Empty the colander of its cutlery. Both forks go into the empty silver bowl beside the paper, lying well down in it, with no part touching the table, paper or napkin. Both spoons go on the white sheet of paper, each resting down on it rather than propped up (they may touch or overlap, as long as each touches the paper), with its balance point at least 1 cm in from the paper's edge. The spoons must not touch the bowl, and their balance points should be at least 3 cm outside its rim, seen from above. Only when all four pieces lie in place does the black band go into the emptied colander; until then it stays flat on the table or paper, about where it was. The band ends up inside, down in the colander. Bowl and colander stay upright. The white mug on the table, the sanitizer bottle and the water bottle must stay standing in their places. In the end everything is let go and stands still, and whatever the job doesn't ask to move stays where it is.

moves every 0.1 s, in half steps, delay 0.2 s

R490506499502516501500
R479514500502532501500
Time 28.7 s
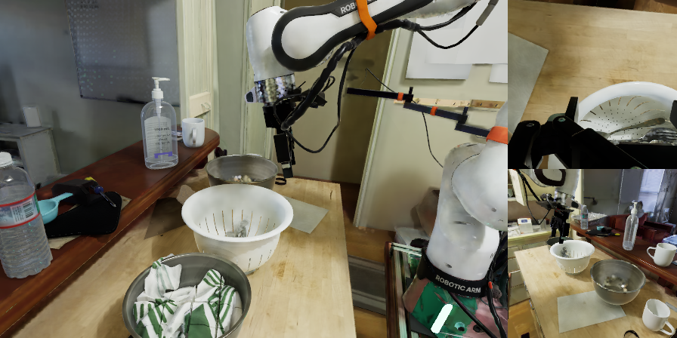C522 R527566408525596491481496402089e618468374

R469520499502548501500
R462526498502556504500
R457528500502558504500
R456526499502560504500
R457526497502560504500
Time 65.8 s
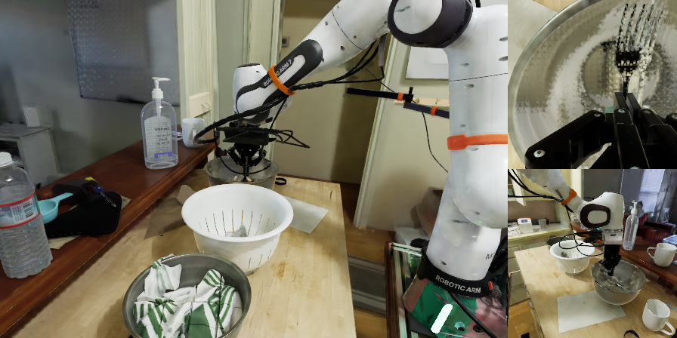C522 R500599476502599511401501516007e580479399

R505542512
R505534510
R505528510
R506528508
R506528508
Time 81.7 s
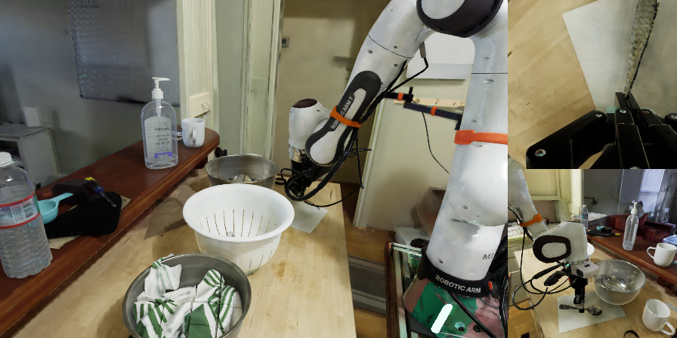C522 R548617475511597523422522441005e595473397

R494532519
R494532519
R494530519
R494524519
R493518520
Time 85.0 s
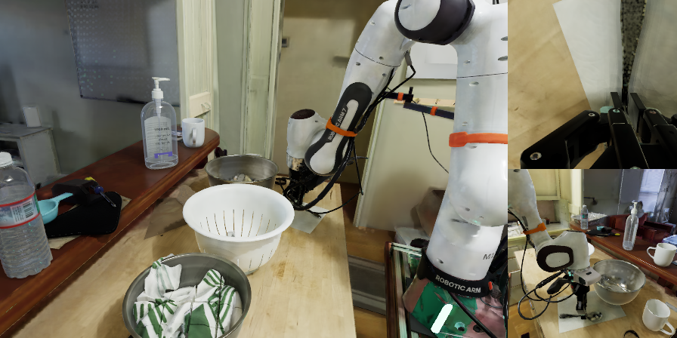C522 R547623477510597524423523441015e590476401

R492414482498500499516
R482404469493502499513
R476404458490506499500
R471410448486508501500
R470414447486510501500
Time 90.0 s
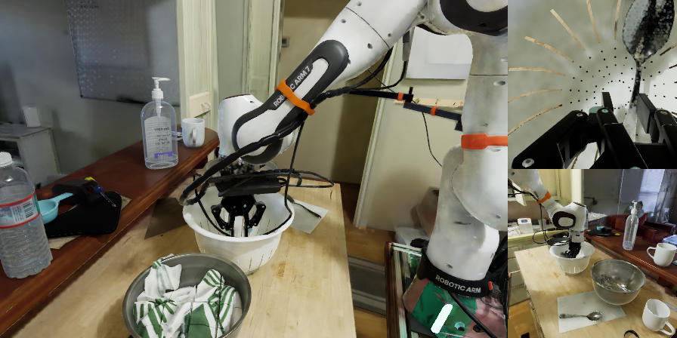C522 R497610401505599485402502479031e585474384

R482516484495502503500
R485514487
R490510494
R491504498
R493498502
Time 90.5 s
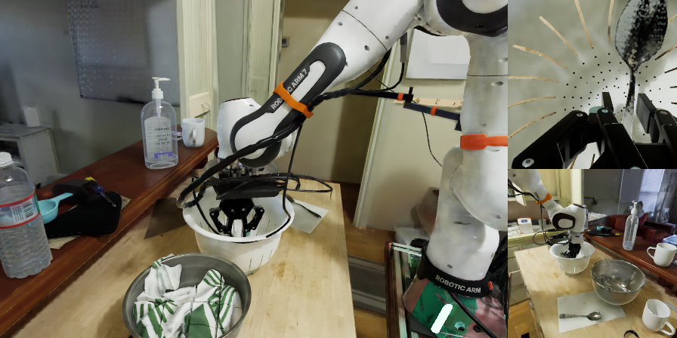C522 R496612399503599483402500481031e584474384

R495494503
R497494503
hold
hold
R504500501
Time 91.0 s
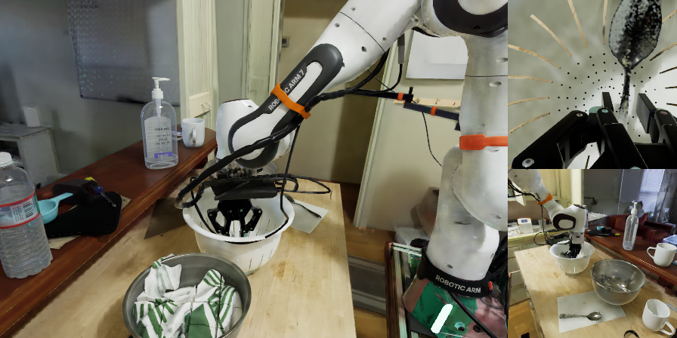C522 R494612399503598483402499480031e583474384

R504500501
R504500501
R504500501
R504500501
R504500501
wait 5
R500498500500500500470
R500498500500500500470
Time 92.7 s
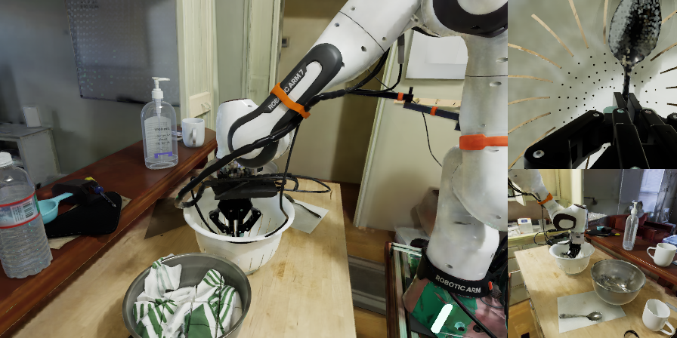C522 R495612400503598482402500480009e583474384

R500492500
R500482500
R499472502
R502458501
R503446503
R505434504
R506424502
R507408504
R507394504
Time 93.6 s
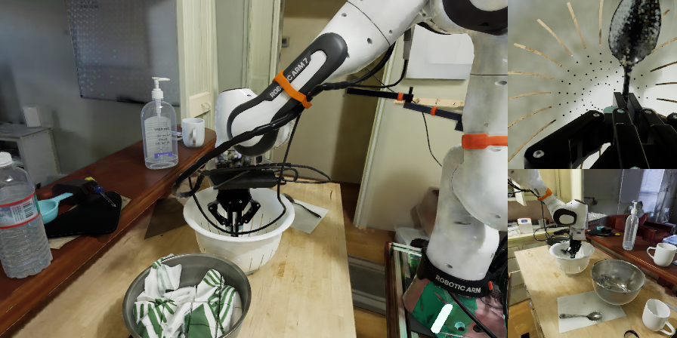C522 R494604399503598482402499480009e587473383

R509418505
R508448507504504498492
R510480506505504497492
R509498508505504497492
R506502508505504497492
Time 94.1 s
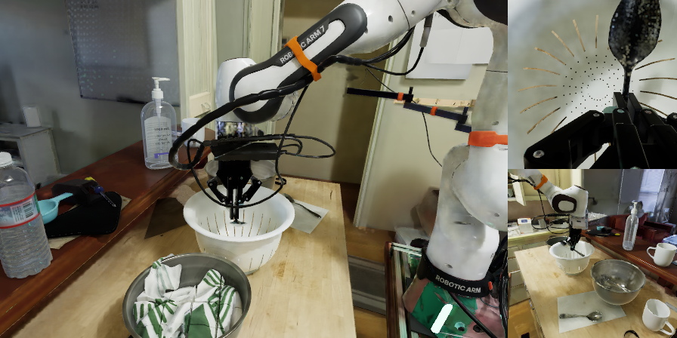C522 R494591399502598480402498479009e594470381

R506502508505504497492
R505502507505504497492
R503502503
hold
hold
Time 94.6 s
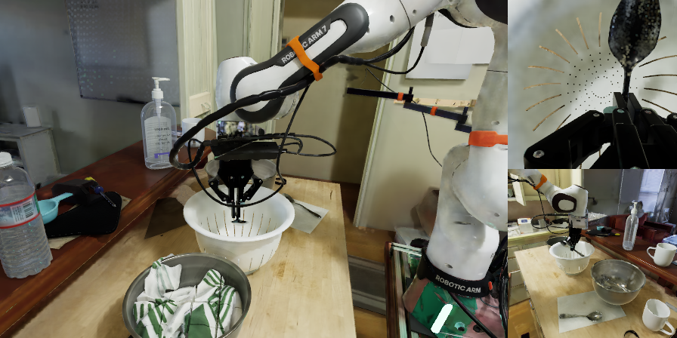C522 R495590400503598482402500480009e594470381

hold
hold
R500500497
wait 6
R502480501502498501492
R503462503
R509434508504496501492
R515412516506496502492
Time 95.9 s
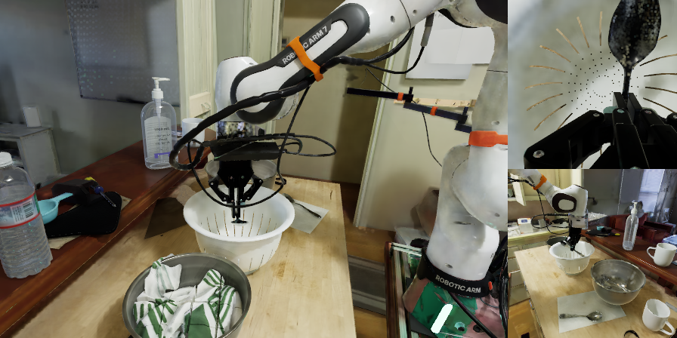C522 R495590400504599483402500480009e595470380

R526406531507494501492
R537410543507494501492
R549430559506494502492
R557446569506494502492
R563468574504492501492
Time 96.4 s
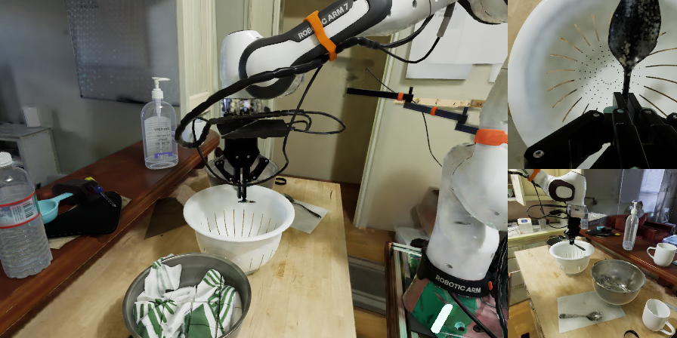C522 R499577404504599488403501478009e603469378

R569484576504490501492
R571494573504490501492
R571496573505488504492
R571496570505488504492
R571496570505488504492
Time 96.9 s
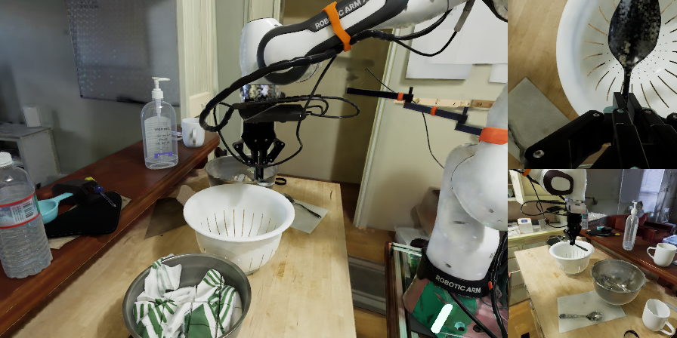C522 R510572419505600492403503476009e611468377

R568496571506488505492
R567496572506488505492
R564496572508488507492
R563498574508488507492
R562500575508488507492
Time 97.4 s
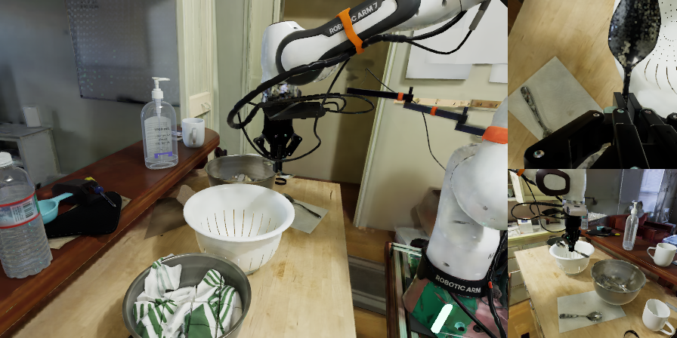C522 R523572432506600495404504472009e617468376

R560504574508488507492
R557516571509488508492
R556528570509488508492
R548548561509488508492
R542562555509488508492
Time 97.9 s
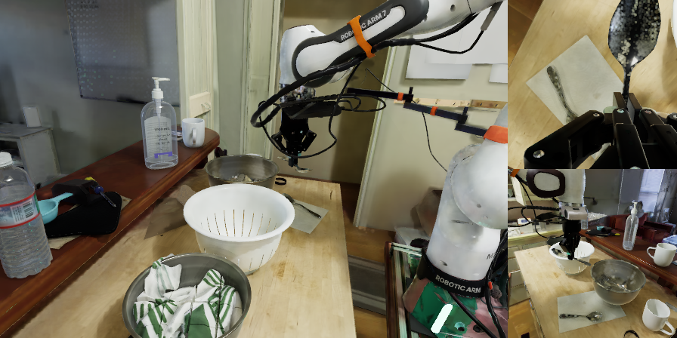C522 R534573444506600499405505469009e621468375

R533574545508488507492
R525584541508488507492
R518590537508488507492
R514596536509488505492
R508598531506490502492
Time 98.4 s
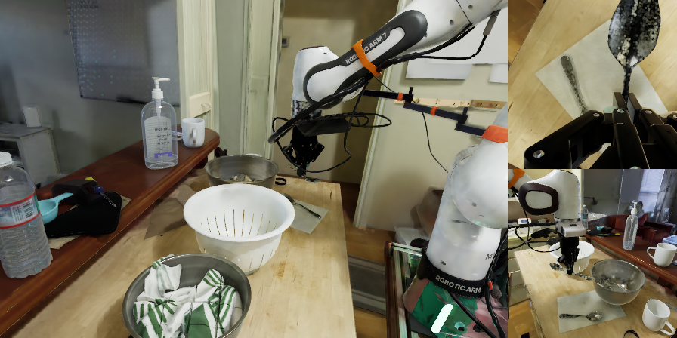C522 R542587452503600504407504465009e619468377

R502598525503492503492
R496598523503494503492
R493598523503494503492
R490594520
R491586519
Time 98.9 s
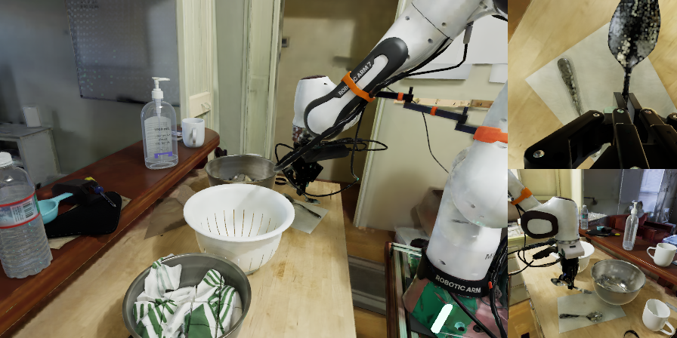C522 R543602453503600506407505462009e611468383

R491572519
R491548516
R491538516
R490530515
R490528515
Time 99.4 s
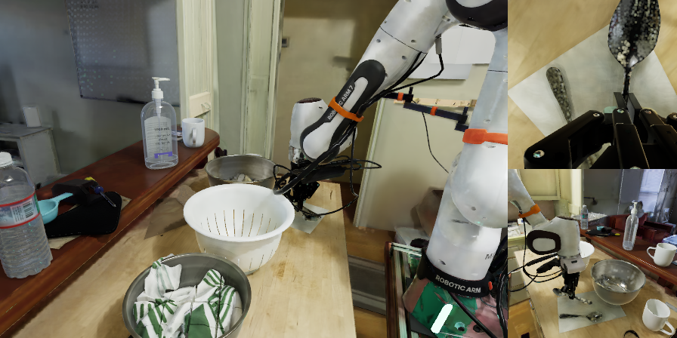C522 R543617454504600506408506462009e600471390

R490528515
R490526515
R488524514
R488524514
R488522514
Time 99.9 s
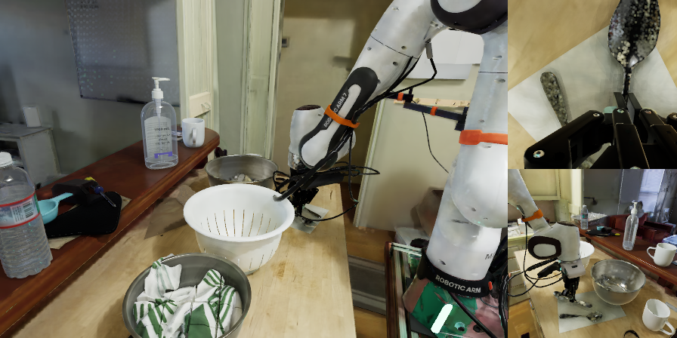C522 R543621454503600506408506462009e596472392

R488516514
R487510512
R485506514
R485502514
R485502514500498506514
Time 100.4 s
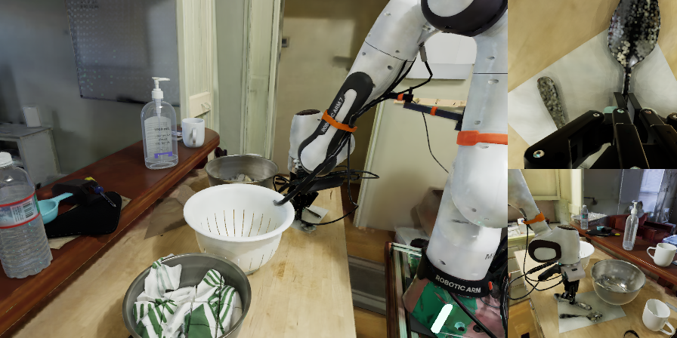C522 R543624454503600506408506462009e594473394

R488502514500498506510
R489504512500498503510
R495504509
R498504506
hold
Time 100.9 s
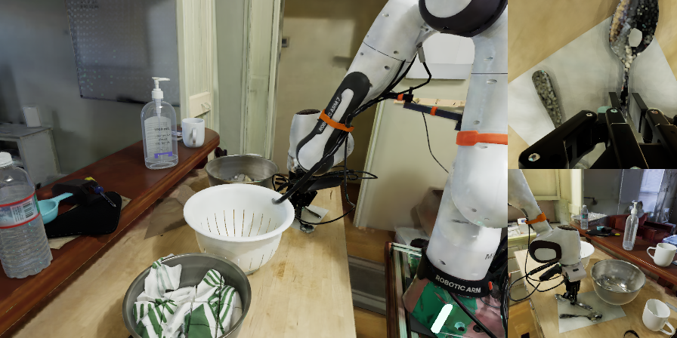C522 R542624455501600506408504461018e593473394

hold
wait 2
R501480498
R503462500
R502434507500500500508
R506408511500500500508
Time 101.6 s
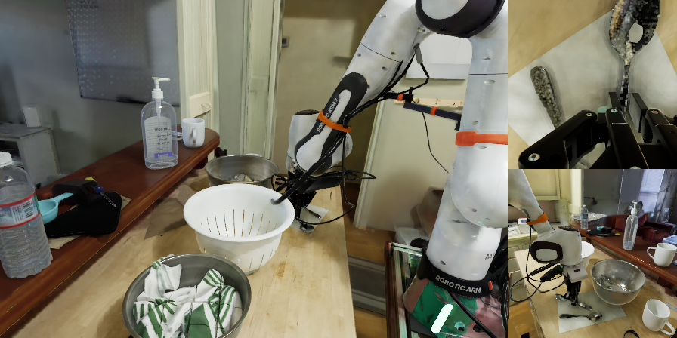C522 R541624456501600507408504461018e594473394

R510394522498498499506
R516392533498494499500
R520398544500492497500
R522406548500492497500
R519414554500492497500
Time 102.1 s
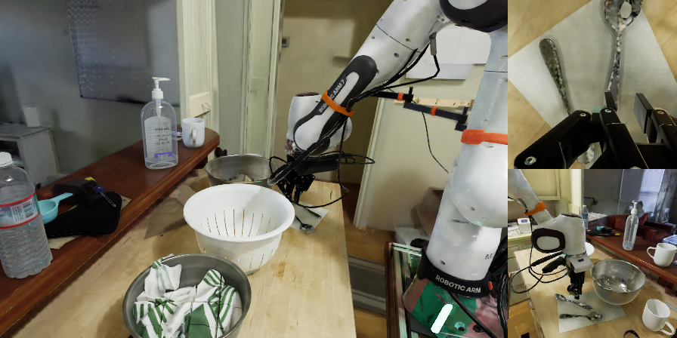C522 R539609462499600507409502459027e600471390

R518420558500492497500
R517428565500492497500
R516436570498492496500
R515446574497492497500
R511456579497492497500
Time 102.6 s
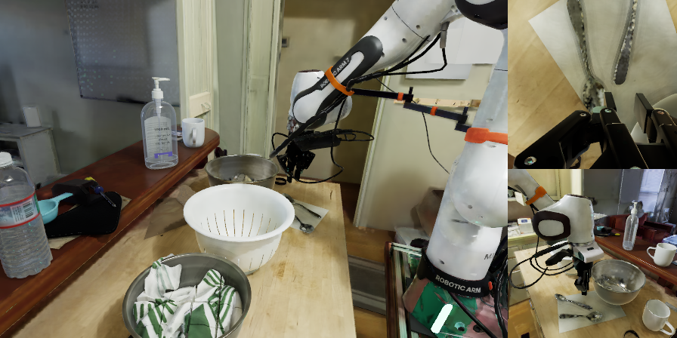C522 R539596472498600508411502455027e604470389

R510470586497492497500
R507482592495492496500
R508496594495492496500
R505502597495494496500
R505512597497494495500
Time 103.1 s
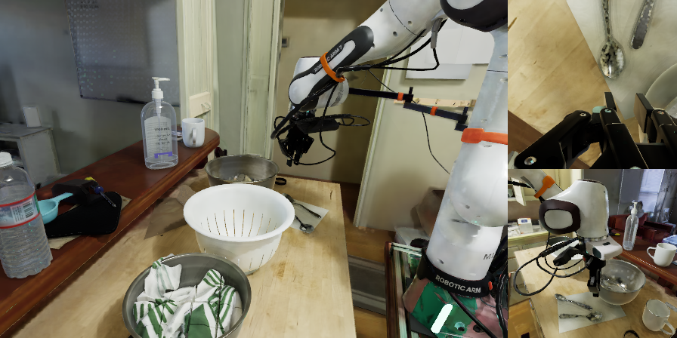C522 R540589487495600509413500450027e602471393

R505516597497492495500
R503524596497492495500
R505528595495492496500
R506536593495492496500
R505540592495492496500
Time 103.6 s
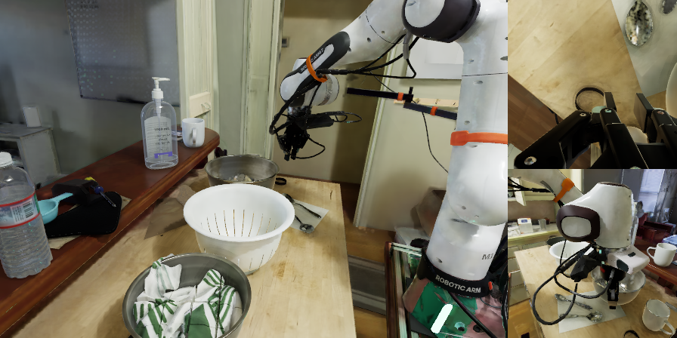C522 R540591504495599509416500446027e593476402

R503530564495494496500
R499532555497496497500
R499530547497496497500
R499530544496496499500
R501522533
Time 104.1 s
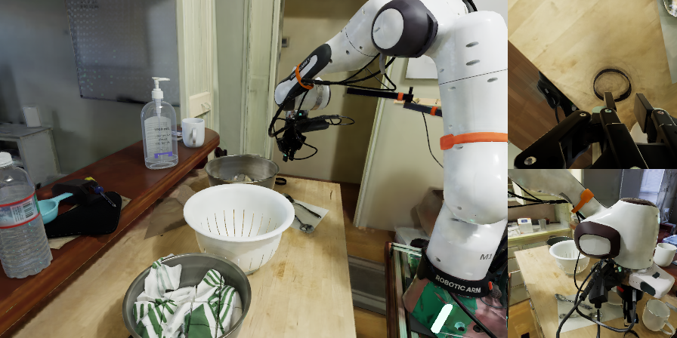C522 R540598519494599509418500442027e585483412

R502520528
R503516524497496497500
R501514520
R503514518
R502512515
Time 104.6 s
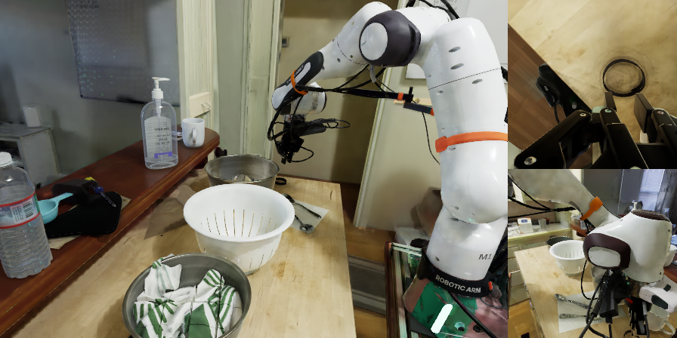C522 R540602525494599509419501441027e582487417

R502512515
R504512514496498499500
R502510513
R503506508
R503502503
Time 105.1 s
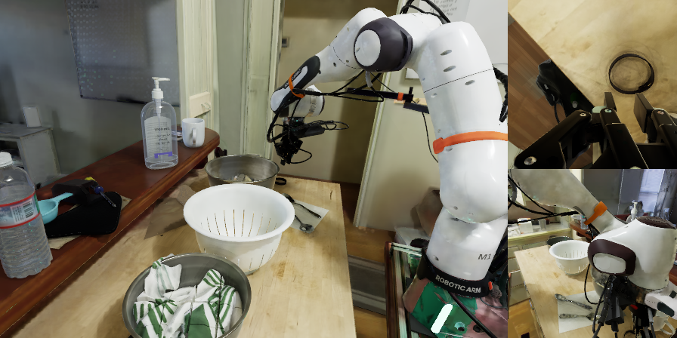C522 R540604528494599509420501440027e581490420

R504500498
R504498495
R504498495
R505496494
R505498497
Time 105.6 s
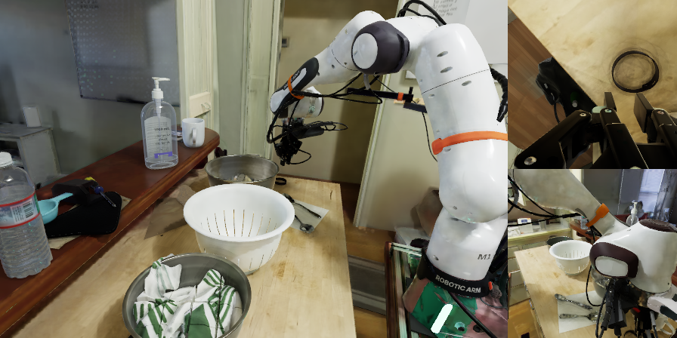C522 R540605529494599508420501440027e580491421

R504498498
hold
hold
hold
hold
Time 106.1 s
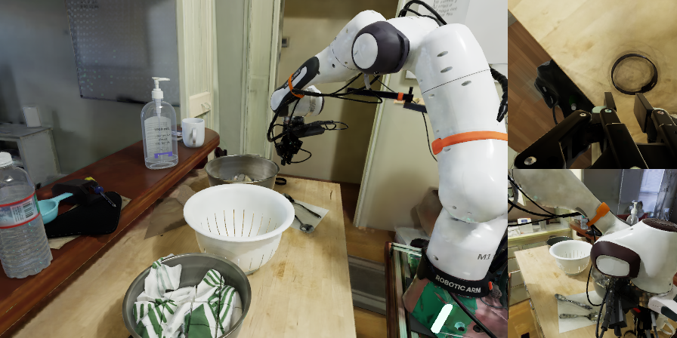C522 R540605528495600507420500440027e580491421

R502520501
R503540503
R503564505
R501580511
R497580516
R494574516
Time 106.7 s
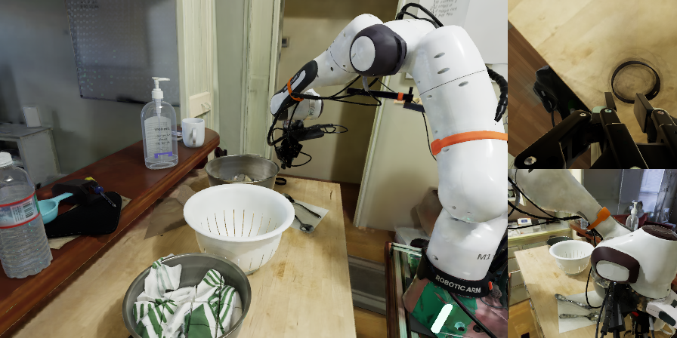C522 R541610527496600505420499439027e580493423

R493558517506500502500
R491544516506500502500
R492530515505500504500
R492522515505500504500
R494514513505502504500
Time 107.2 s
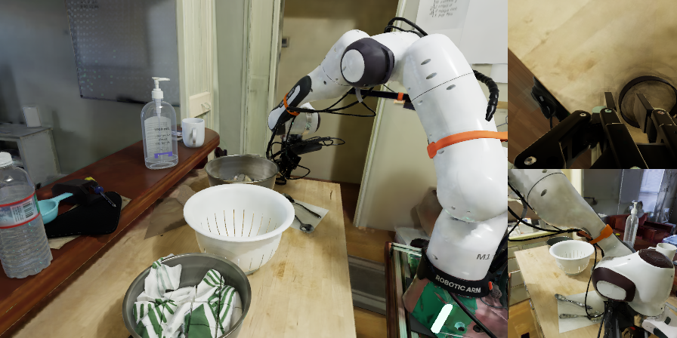C522 R541623528496600504421500439027e577499427

R495508512506502502500
R495504512506502502500
R495504509506500502500
R495504509506500502474
R495504509506500502474
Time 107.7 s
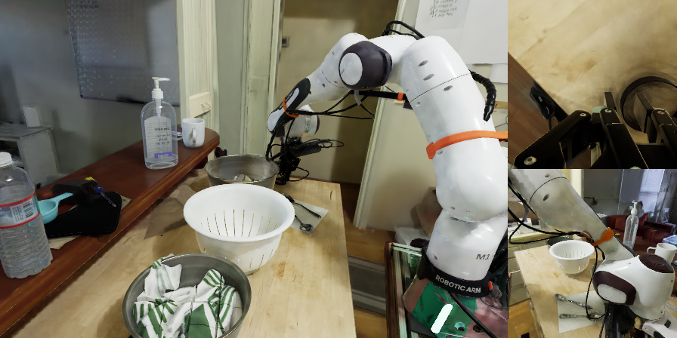C522 R541624528496600504421499439027e577500428

R498504506503502503477
R499504502503500503486
R501504498502500501495
R501504498
R501490498
